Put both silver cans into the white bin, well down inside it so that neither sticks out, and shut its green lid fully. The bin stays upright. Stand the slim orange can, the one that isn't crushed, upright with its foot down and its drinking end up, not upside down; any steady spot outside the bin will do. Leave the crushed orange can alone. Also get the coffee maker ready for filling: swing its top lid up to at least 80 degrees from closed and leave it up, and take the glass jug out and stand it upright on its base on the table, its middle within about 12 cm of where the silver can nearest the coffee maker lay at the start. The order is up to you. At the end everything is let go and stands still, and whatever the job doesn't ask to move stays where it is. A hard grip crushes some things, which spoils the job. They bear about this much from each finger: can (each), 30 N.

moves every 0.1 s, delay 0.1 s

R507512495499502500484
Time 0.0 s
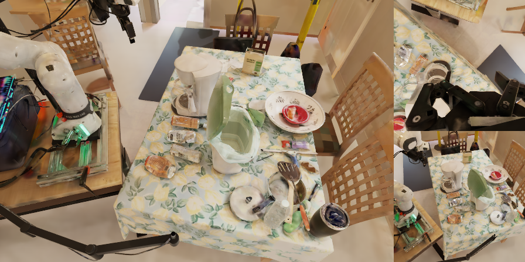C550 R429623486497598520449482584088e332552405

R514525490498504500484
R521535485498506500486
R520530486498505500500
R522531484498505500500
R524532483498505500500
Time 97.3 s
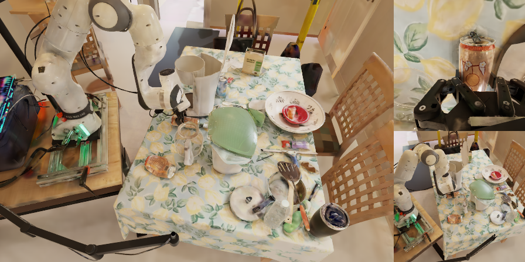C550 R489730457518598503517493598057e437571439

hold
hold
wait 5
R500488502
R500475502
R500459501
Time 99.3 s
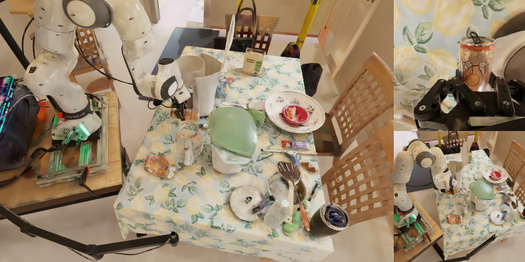C550 R489716457518598504517493598057e428560426

R500498499
hold
hold
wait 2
R492500499495494501500
R483499497489489503500
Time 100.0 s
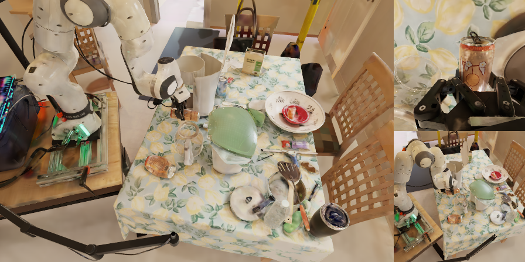C550 R488716456517598503516494599057e426559426

R476497496485484503500
R473494497483481503500
R472492496482479503500
R472492495482478503500
R473492493482478503500
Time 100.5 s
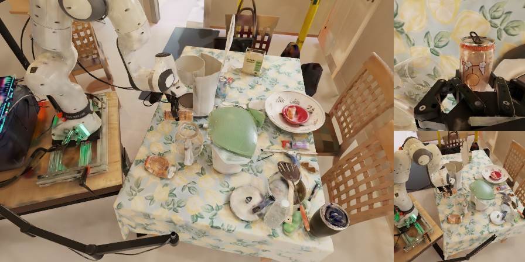C550 R478716454512598486493515599057e423556430

R474492493483478503500
R477492493483478503500
R479492494483478503500
R481493495483478503500
R483493496483478503500
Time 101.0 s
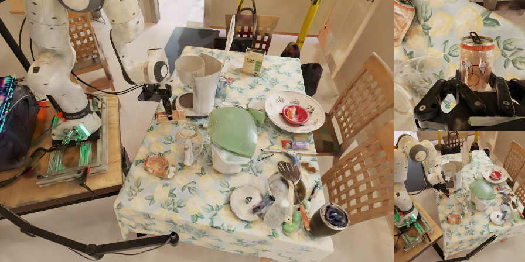C550 R468714451512594469469533589057e418553434

R486494497483479504500
R489494498483479504500
R493494499483479505500
R495495500483479506500
R498497502482479507500
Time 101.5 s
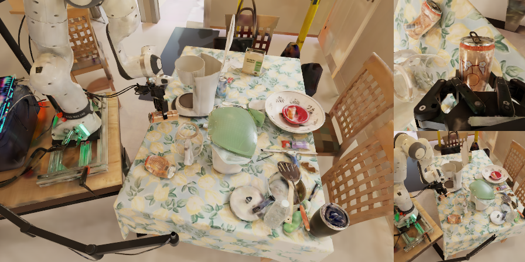C550 R461712448515585450443549566057e416552440

R500499503482480507500
R502502506482482509500
R505505509483483510500
R508507511483484511500
R509509512482484511500
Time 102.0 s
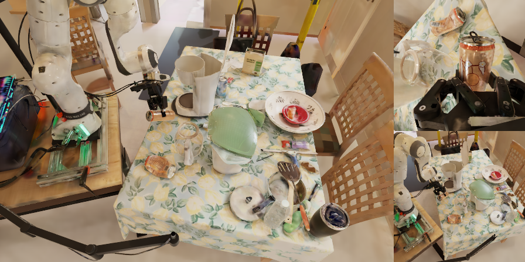C550 R459708447520573435425555537057e417554446

R510510513482485512500
R511511514482486512500
R512511514482486513500
R513511514481487513500
R513512514481487513500
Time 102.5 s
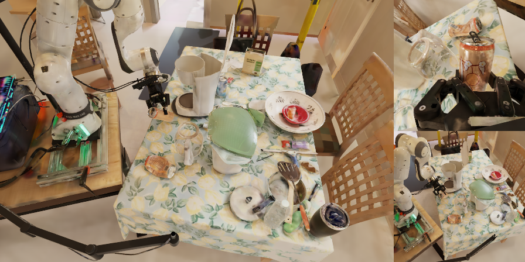C550 R460707447524560423413549511057e421560452

R513512515481488513500
R513513516481488513500
R513513516480489513500
R514513516480489513500
R514513515480489513500
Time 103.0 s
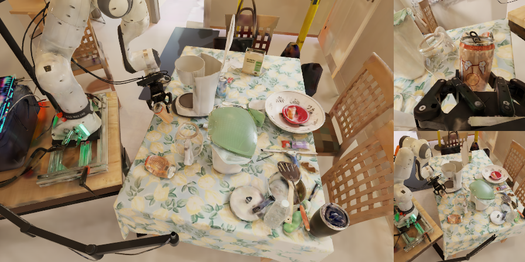C550 R462706449528543414406532485057e426568460

R514514515480490513500
R514513514480490513500
R514513514479490512500
R514513514479489512500
R513518512485492507500
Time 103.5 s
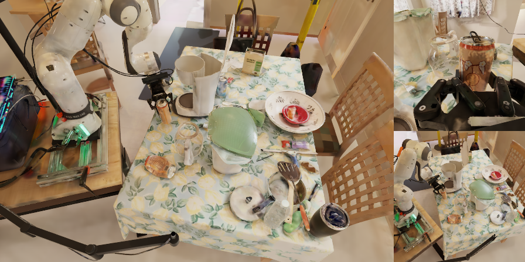C550 R463706452533525409405507468057e429578469

R513522510491494503500
R514522508496496500500
R515521506498497498500
R515520505499497497500
R514518506499497497500
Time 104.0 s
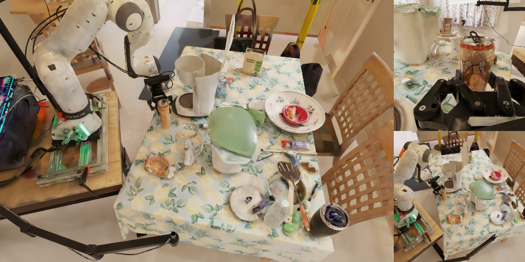C550 R463709453534519408407497465057e430585473

R513518506500497497500
R513518507500497497500
R513516506500496497500
R513514506500496497500
R512513506500496497500
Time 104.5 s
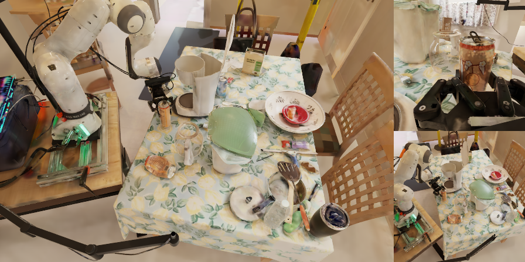C550 R464711453534518408406497465057e431588474

R512513506500497497500
R512512506500497497500
R510512505500497497500
R506510504
R502507502
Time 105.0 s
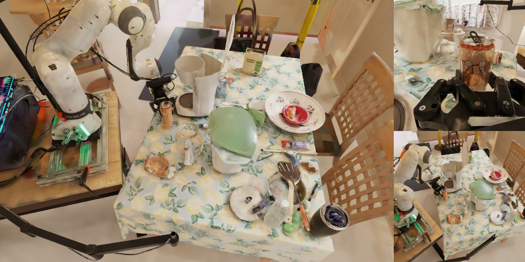C550 R466713455537517409408498462057e430590476

R500504501
R500503501
R500503500
R499503500
R499503499
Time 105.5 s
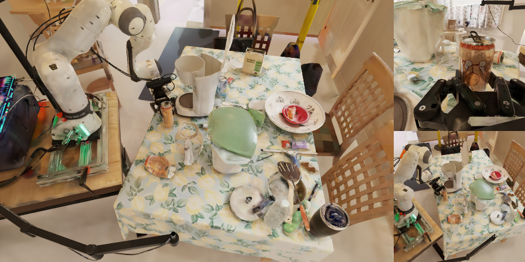C550 R467714455538516409408499461057e430591477

R499503499
R499503499
R499503499501501501521
R499503499501501501521
R499501499501501501519
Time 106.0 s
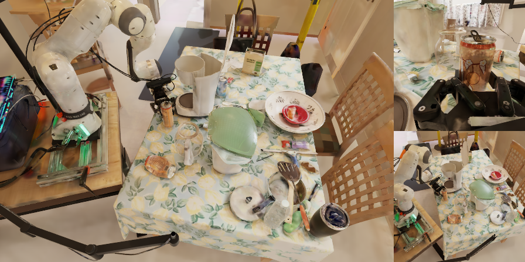C550 R467715455538518409408500461068e430591477

R500497498499501500510
R501495498
R500495499
R500495500
R500495500
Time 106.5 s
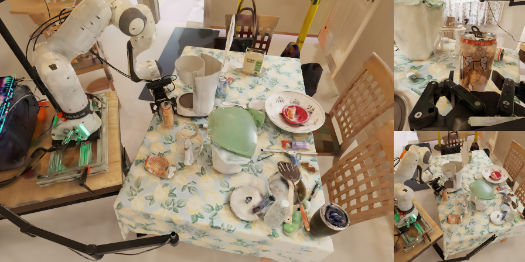C550 R467716455537518409407500462079e431591476

R500495500
R500495500
R499496501
R499497501
R495486510
R491475520
